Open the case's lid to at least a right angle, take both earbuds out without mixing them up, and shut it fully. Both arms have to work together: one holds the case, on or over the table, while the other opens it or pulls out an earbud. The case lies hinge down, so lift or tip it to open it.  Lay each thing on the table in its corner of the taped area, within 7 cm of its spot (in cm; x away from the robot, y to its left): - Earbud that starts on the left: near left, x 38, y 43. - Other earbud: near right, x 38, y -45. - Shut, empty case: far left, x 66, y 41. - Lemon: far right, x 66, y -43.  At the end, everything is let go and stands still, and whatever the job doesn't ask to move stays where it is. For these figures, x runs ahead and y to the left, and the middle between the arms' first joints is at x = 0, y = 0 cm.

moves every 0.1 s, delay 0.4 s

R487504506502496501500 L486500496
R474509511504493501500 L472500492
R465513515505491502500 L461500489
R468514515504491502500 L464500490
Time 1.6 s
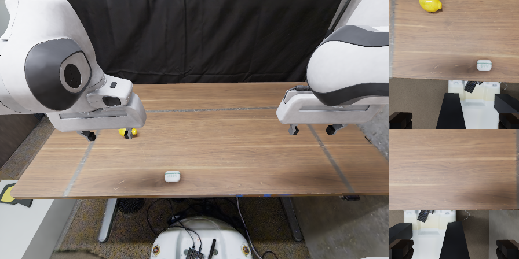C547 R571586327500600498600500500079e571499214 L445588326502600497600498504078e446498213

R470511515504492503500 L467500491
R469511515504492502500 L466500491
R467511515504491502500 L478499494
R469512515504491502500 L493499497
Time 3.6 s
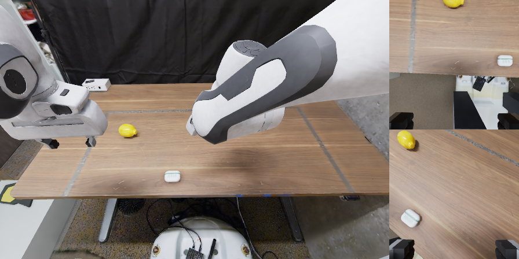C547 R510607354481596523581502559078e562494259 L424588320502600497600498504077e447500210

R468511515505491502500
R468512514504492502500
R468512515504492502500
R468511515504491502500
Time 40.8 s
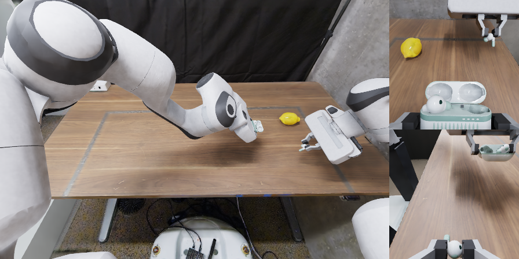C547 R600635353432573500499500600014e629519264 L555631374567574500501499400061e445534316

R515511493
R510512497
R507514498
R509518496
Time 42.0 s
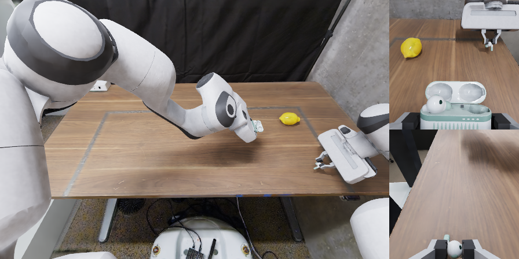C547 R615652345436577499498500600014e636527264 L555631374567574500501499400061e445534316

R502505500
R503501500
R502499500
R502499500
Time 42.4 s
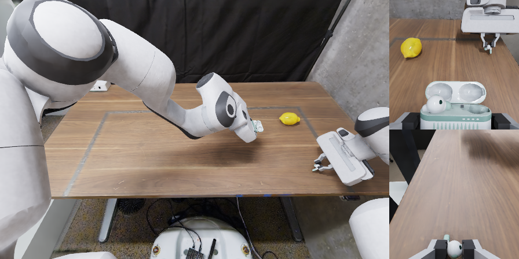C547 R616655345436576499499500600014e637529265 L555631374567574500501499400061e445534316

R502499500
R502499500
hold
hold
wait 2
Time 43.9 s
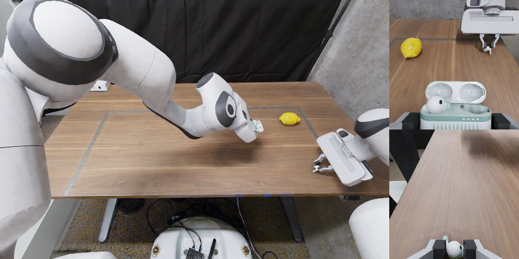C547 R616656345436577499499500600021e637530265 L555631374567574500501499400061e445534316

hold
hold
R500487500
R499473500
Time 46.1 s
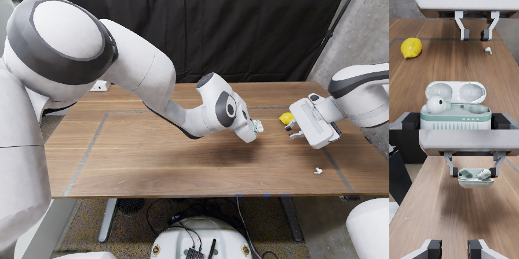C547 R584629366429571498498500600024e628521272 L555631374567574500501499400061e445534316

R485493512
R486497509501500502500
R485498507
R482497508
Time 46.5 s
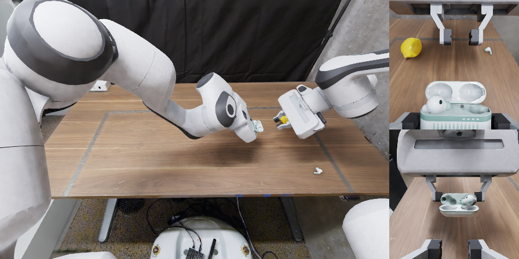C547 R574624374428569499499501600024e626522276 L555631374567574500501499400061e445534316

R488498506
R491500503
R494503501
R491504501
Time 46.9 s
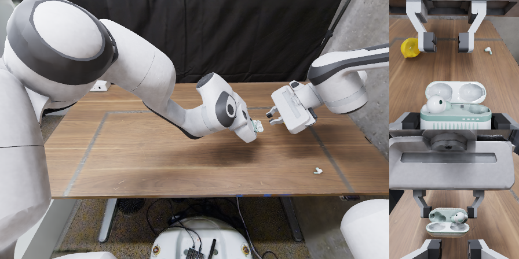C547 R567622377426567499498500600024e626523279 L555631374567574500501499400061e445534316

R491504501
R493504501
R494504501
R493504501
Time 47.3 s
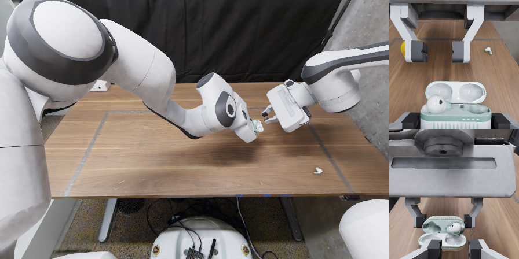C547 R564622378426568499498500600024e625523281 L555631374567574500501499400061e445534316

R494502501
R498501500
hold
hold
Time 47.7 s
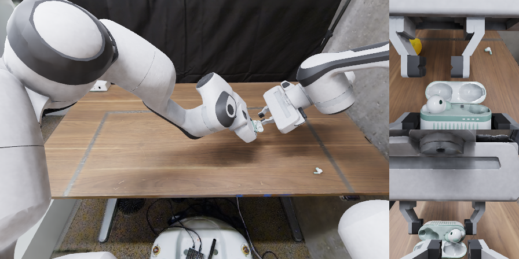C547 R561623378426568499498500600024e624524283 L555631374567574500501499400061e445534316

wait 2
R497503500
R494505500
R495505501
R496504501
R497504501
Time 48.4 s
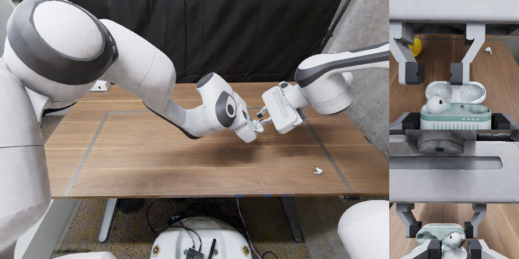C547 R560624378426567499499500600024e624524283 L555631374567574500501499400061e445534316

R496504501
R495505501
R495505500
R496504500
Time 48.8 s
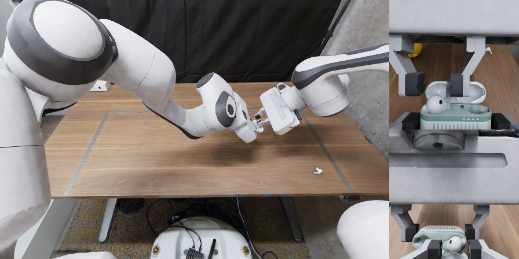C547 R558625378426567499499500600024e624525285 L555631374567574500501499400061e445534316

R498503500
hold
hold
hold
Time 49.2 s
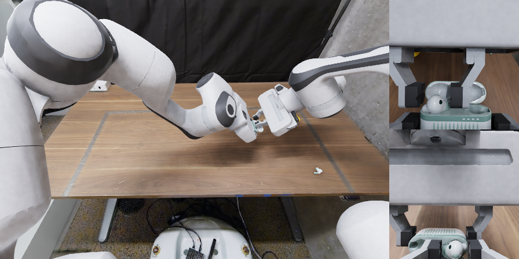C547 R556627378426567499499500600024e624526286 L555631374567574500501499400061e445534316

hold
R500500501500500501495 L500500500500500500506
R500500501499500501495
R500500500499500500491
R500500500500500500495
R500500500500500499495
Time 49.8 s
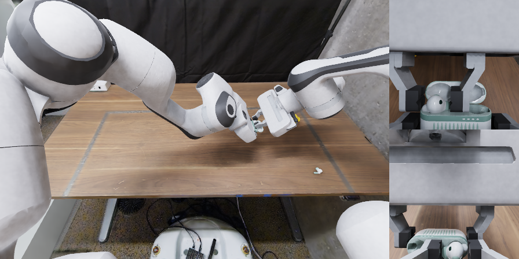C547 R556627378426567499499500600023e624526286 L555631374567574501501499400061e445534316

R502498498500500500495
R505496497500500500506
R509492497
R512489497
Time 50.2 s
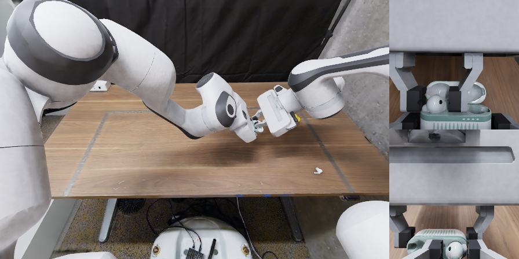C547 R556627378426567499499500600022e624526286 L555631374567574501501499400061e445534316

R518483498500500500492
R521479498500500500494
R518480495500500501495 L488496502
R512485490 L474495505
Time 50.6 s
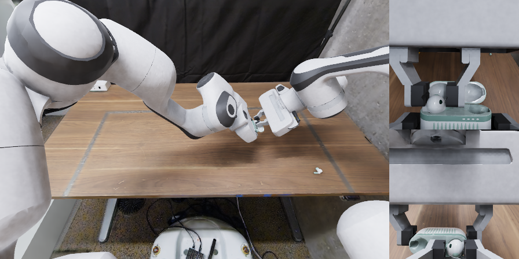C547 R558626378426567499499500600015e625525284 L556630374567574500501499400061e445534316

R502494490500499501496 L461494507
R497497493 L462494505
R484498493 L468494504
R475499490 L469494504
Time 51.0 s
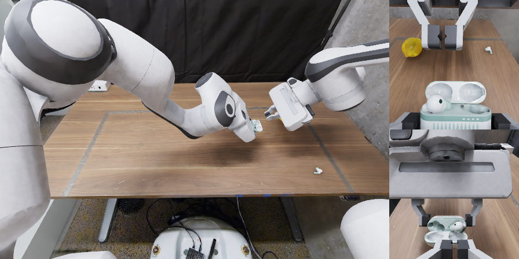C547 R566619377426567500499500600004e625521279 L553630375567574501502500400061e443533316

R467502487 L467494505
R466504488500501500506 L465494506
R466504490 L466494505
R465503489 L467494505
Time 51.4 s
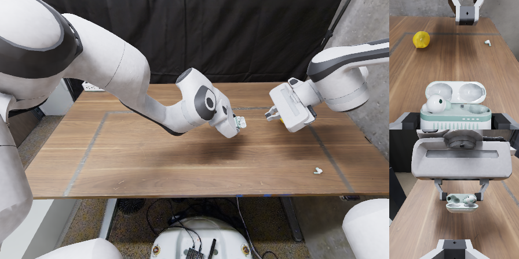C547 R563617374426567499498500600000e624520277 L538628378567574501502500400061e432531313

R465502489 L467494505
R465503489 L467494506
R466504489 L467494505
R465504489 L467494505
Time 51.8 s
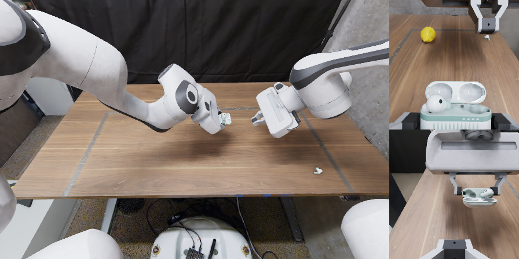C547 R549619369426567499498500600000e622519279 L523626381567574501502500400061e423529309

R465503490 L467494505
R465503490 L467494506
R465503490 L467494506
R465503489 L467493506
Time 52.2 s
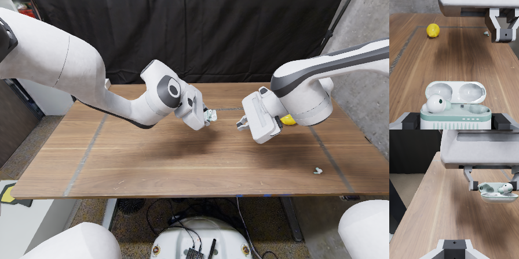C547 R535620365426567499498500600000e619519283 L510624384567574501502500400061e415527305

R466503489 L467493506
R465504489 L467493506
R465504489 L468494506
R465505490 L468494506
